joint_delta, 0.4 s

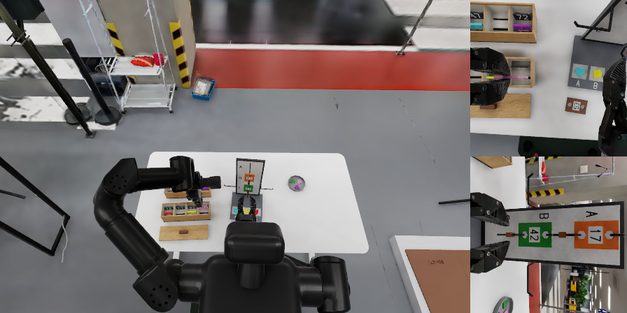R joints -14 -21 67 -106 -26 1 -70, 446 -3 146, 99 -4 -17, -4 -100 0, 27. L joints -130 43 -143 -118 66 44 -28, 399 220 160, 1 -11 -99, -100 -10 0, 5. Camera -123 37 1324, 57 2 -82, 4 -100 0

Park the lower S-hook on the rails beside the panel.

R500509482518496500518499 L500502498500496497497495
